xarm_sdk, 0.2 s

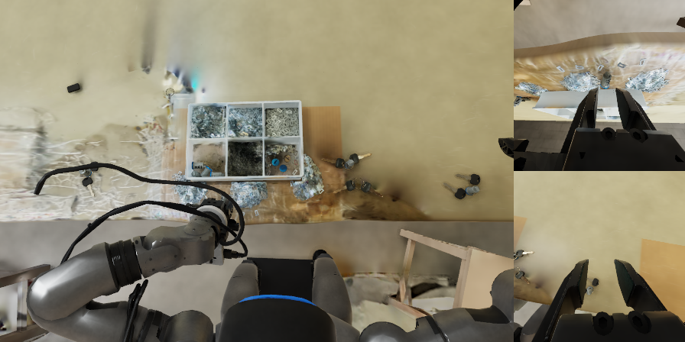R 327 -389 129, 63 11 -77, 18 -98 0, 36. L 232 121 36, 47 -4 -88, 10 100 0, 25. Camera 150 6 701, 21 6 -97, 1 -100 -6
right.set_servo_cartesian([326.9, -389.4, 129.3, -179.8, -39.5, 10.1])
right.set_gripper_position(374)
left.set_servo_cartesian([232.3, 121.4, 36.3, 179.7, 28.4, 174.1])
left.set_gripper_position(262)

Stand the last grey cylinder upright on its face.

right.set_servo_cartesian([326.8, -389.1, 129.2, -179.9, -39.6, 10.1])
right.set_gripper_position(377)
left.set_servo_cartesian([232.4, 121.2, 26.1, 179.8, 28.6, 174.1])
left.set_gripper_position(252)
